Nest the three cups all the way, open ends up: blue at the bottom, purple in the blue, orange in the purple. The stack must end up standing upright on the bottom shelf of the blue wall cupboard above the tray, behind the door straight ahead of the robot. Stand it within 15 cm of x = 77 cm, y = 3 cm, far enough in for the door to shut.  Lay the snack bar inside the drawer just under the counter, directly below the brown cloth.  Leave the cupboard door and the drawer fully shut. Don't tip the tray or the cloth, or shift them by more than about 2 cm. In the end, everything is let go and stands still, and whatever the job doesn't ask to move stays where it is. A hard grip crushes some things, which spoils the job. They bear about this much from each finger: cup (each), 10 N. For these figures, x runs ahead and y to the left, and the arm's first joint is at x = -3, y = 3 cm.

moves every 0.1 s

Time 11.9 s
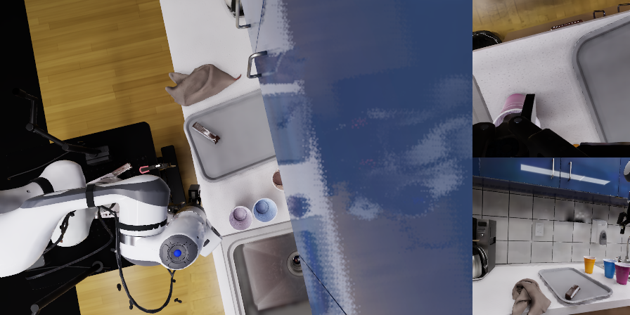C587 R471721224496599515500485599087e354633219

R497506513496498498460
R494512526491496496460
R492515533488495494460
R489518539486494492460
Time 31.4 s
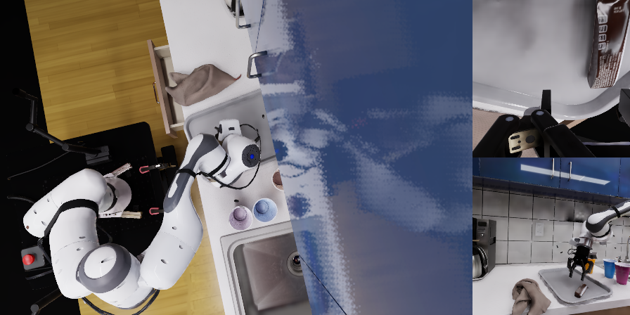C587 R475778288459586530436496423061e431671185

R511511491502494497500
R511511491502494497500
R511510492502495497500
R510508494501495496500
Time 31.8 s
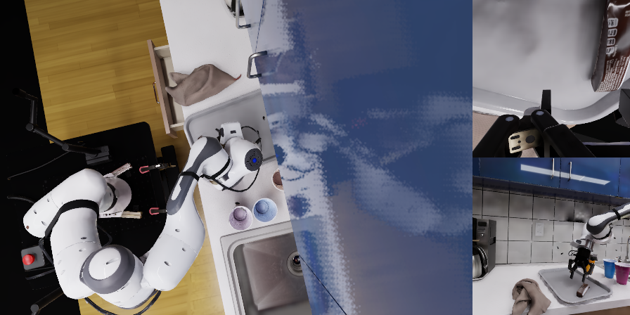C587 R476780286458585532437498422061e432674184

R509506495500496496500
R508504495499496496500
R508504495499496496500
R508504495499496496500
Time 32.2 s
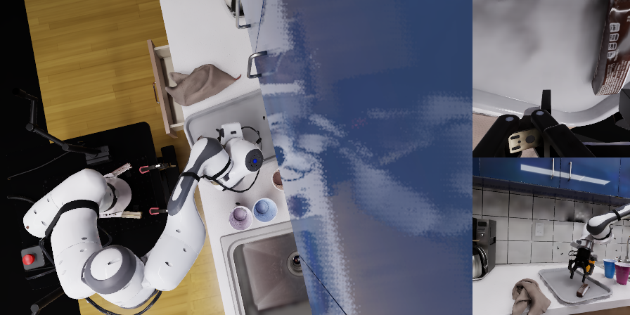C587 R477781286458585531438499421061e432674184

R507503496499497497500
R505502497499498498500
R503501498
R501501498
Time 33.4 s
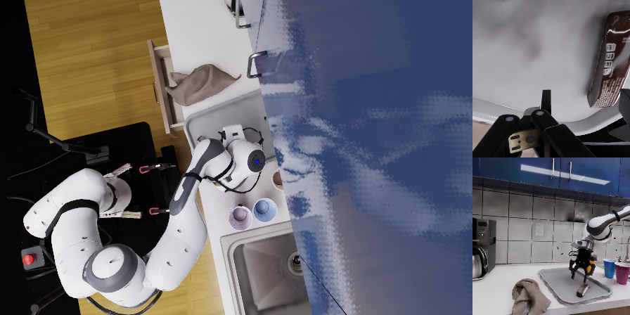C587 R480782282459586529442499419061e432675184

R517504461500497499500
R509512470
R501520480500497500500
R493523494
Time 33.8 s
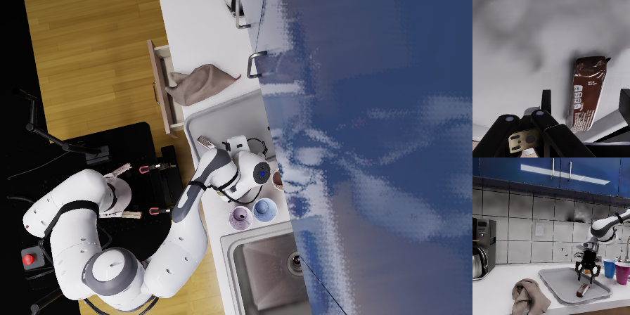C587 R483786273459587527444499417061e431675182

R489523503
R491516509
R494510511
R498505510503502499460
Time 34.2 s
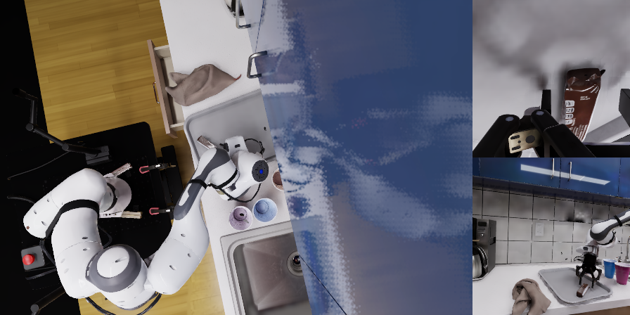C587 R481790272457587524446497416060e432676183

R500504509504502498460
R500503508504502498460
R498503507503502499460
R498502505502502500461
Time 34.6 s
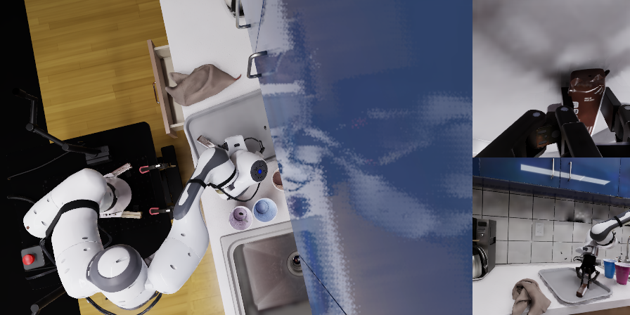C587 R481791274458587526445499416029e433676183

R498501502501501500470
R498501502501501500470
R498501502501501500470
R498501502
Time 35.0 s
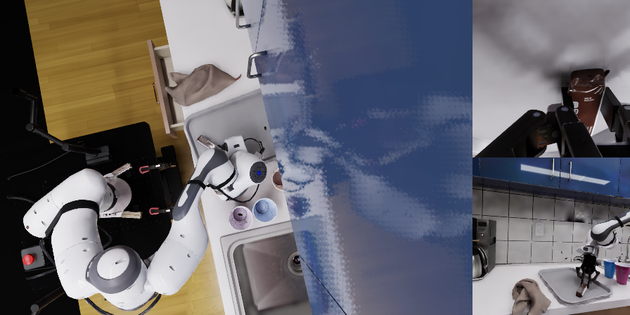C587 R481791274459587528445500417029e432677182

R498501502
R498501502
R498501501
R499487501
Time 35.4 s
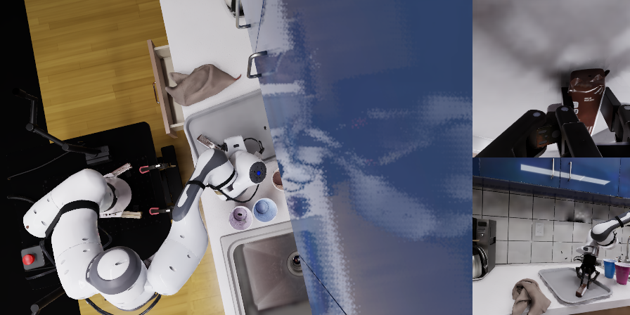C587 R481791274459587528445501417029e432677182

R499473500
R500457499
R501445497
R499453493
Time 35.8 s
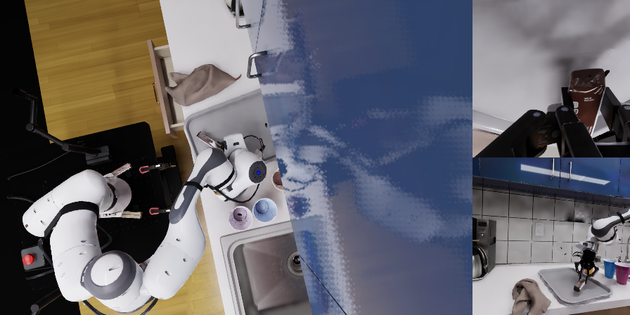C587 R481782277460586531444504417029e430676180

R497467490496500502490
R496481489496499503490
R495487491496499503490
R496488492496499503490
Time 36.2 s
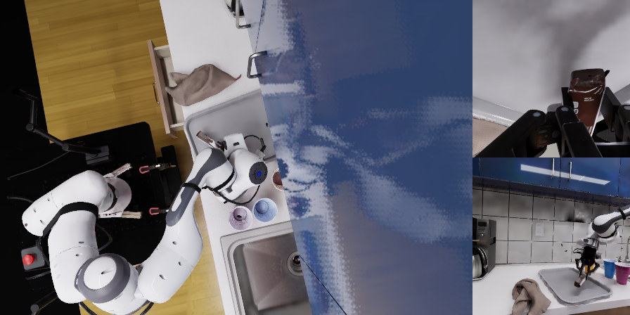C587 R481779276460586531444504417029e428673180

R497488492496499502490
R499489492496499501490
R502491493497499500490
R503493495
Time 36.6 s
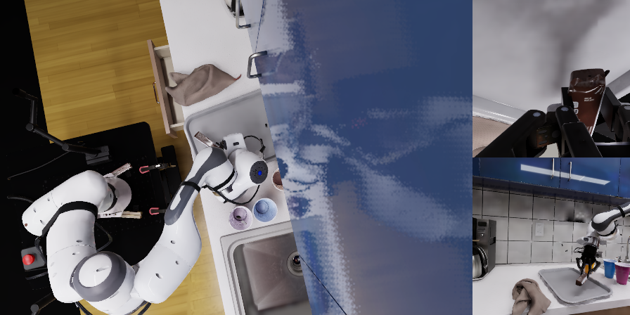C587 R480776275458586529444500417029e427671181

R503497497
R502500499
R501502501
R501502502
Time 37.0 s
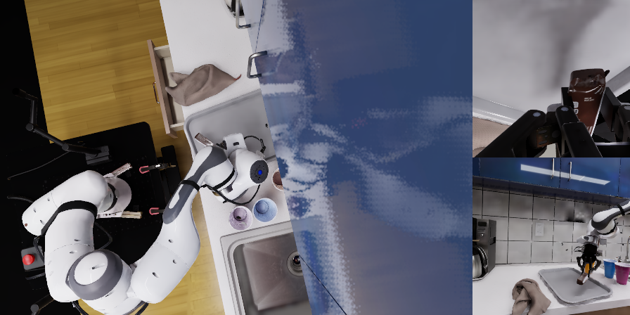C587 R480775274459587527444499417029e426669182

R501502502
R501502502
R500502502
R500502502
R500502503
R500501503
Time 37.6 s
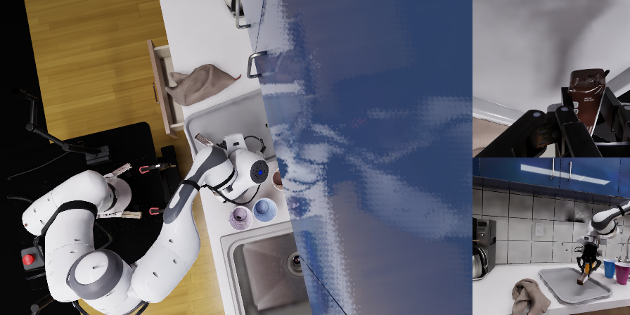C587 R480776274459587527445500417029e427669182

R500501503
hold
hold
hold
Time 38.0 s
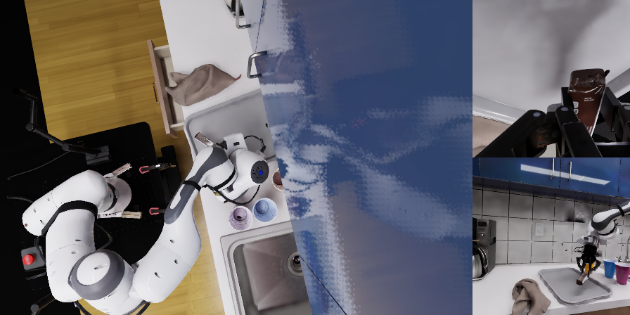C587 R480776274458586528445500417029e427670182

hold
hold
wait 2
R493494511497505500490
R486488522495509501490
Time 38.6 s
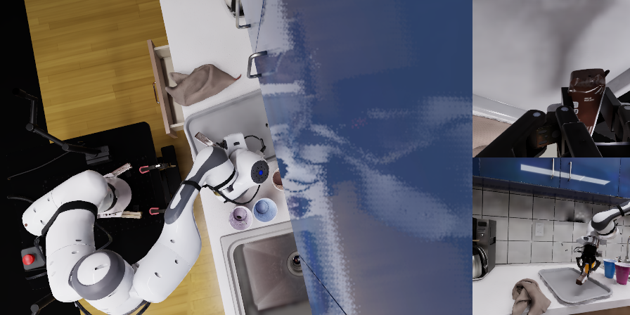C587 R480775275458586528443499418029e427670182

R480484531494512501490
R476482537492515500490
R474483537491516499490
R473484535489517498490
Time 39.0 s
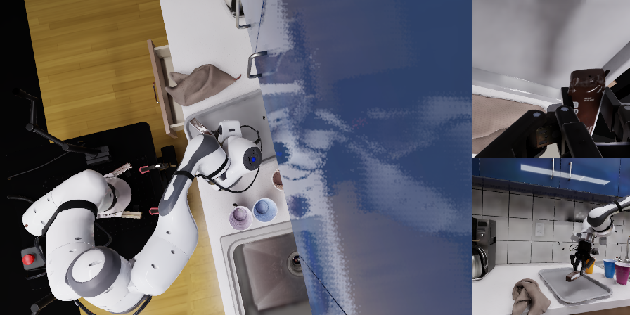C587 R474770288458586531434494426029e427667185

R479488524490514498490
R479489523490514497490
R478490524490516498490
R476489529489518498490
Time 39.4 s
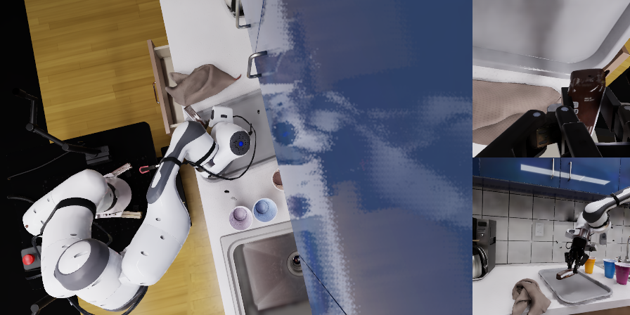C587 R467765297460587530425488435029e425660190

R480492522490514497490
R479493524490514497490
R479493526490516497490
R476492530490518498490
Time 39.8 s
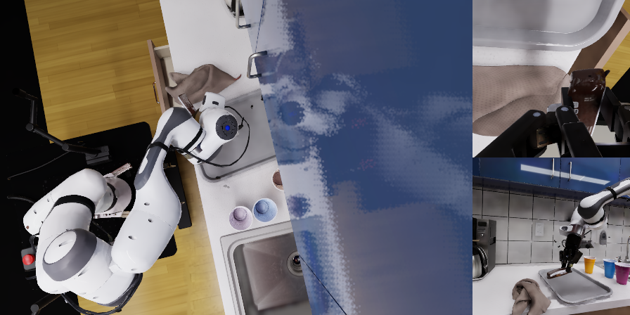C587 R460762306463588529417482447029e423655197

R481495523491514497490
R481496523490514497490
R480496525490516497490
R477495530489517497490
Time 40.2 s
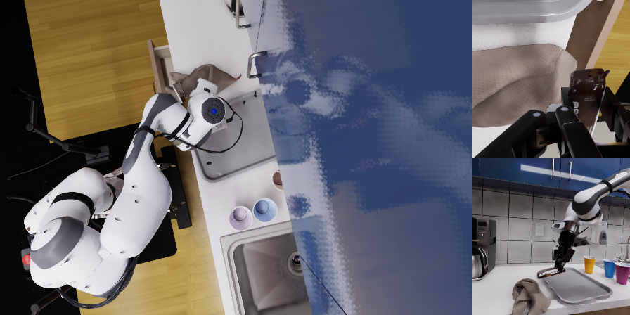C587 R452759315464589527412477459029e421650204

R481497524491514497490
R480499524490514497490
R480500526490516497490
R477499530490518497490
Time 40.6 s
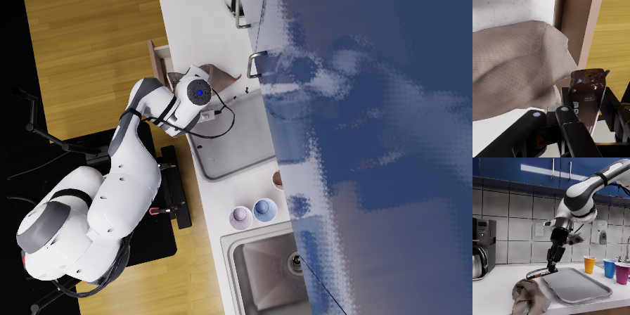C587 R445757324465591524408472472029e419646212

R482500524492515496490
R481501524491515496490
R480503525491516497490
R476503529490517497490
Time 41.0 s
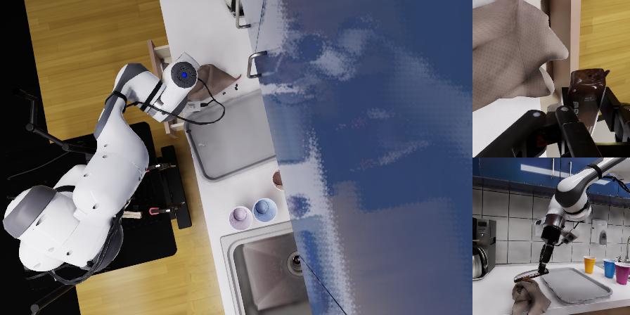C587 R436756333467592522406469486029e415642221

R483504524492514497490
R484505526491515496490
R484506527491517496490
R482506530491519497490
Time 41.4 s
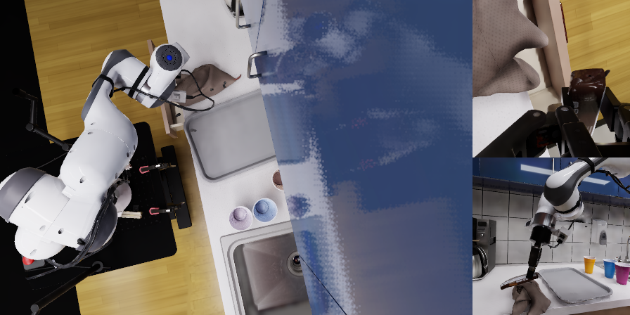C587 R427758342468593519406467500029e413641230

R479508532490521497490
R479510533490524496490
R485509526492520496490
R485512525492522495490
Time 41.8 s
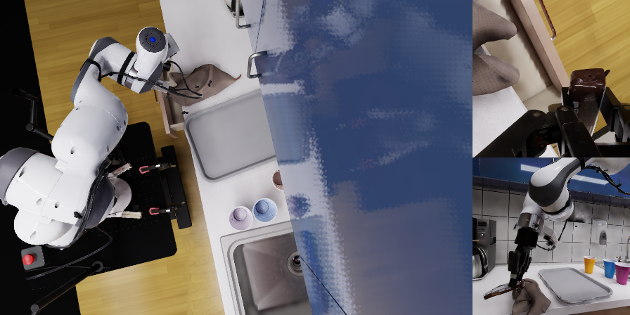C587 R418761351470594516408468521029e410641241

R486515525492525495490
R486520525491528494490
R485523524491528494490
R486525522491528493490
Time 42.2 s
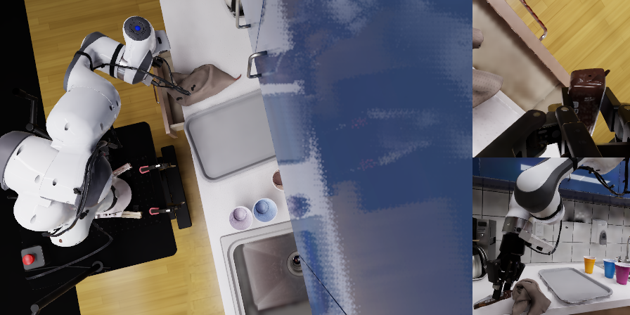C587 R412766359477596513415473546029e408642250

R487527520491529494490
R489529519492529494490
R489532518493529495490
R490535517493529495490
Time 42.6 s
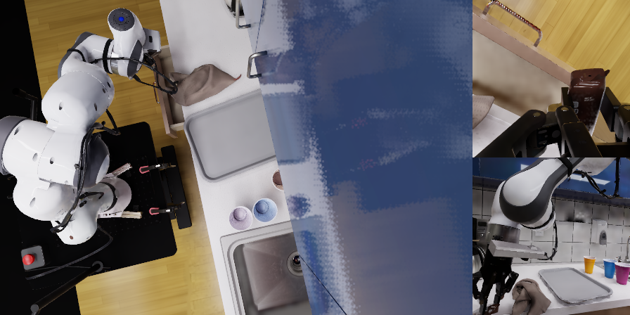C587 R407773364485598510431483570029e405644259

R491537515493529495490
R492539514493528494490
R493540513494528494490
R493541512494528494490
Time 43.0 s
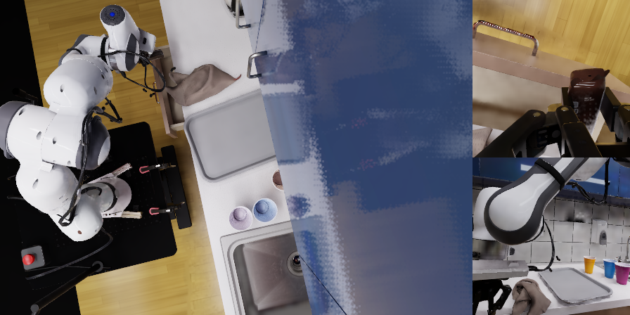C587 R404782368493600505452492587029e403649269

R494542511494528494490
R503543511495524495490
R512544510495521495490
R526543509496514496490
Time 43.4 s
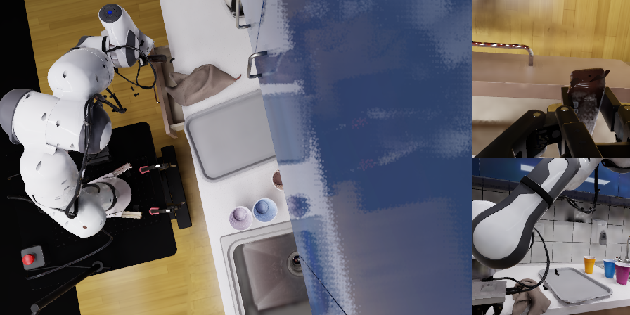C587 R405792371498600501473498596029e402655277

R535543508497508497490
R540541508498505498490
R541541507499503499490
R534543506500501496490
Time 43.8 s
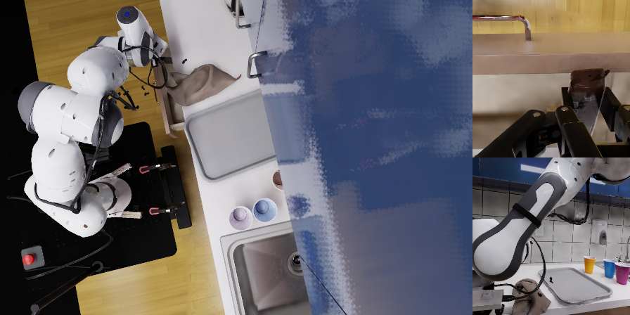C587 R416801374500600500479500598029e406662283

R528546505501500494490
R518548504502499491490
R509548503502500488490
R501538501502500490490
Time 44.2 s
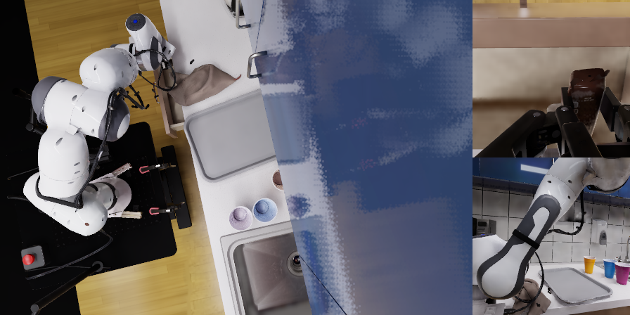C587 R424812375508600502478500598029e406669288

R499534501502500491490
R500529500502500491490
R504528498502501492490
R503526497502501493490
